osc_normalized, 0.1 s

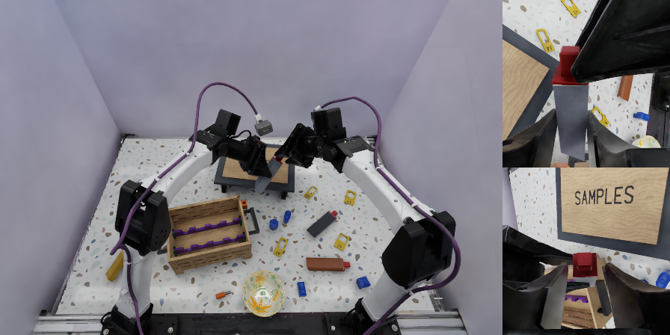R 431 -98 250, 63 45 -63, -7 -78 -62, 42. L 404 -50 208, 6 -88 -47, -86 -28 43, 28. Camera -110 21 871, 62 -2 -78, -2 -100 2

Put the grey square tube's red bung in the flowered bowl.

[-0.001, -0.004, 0.000, 0.000, 0.000, 0.000, 0.03, 0.000, 0.000, 0.000, 0.000, 0.000, 0.000, 1.00]
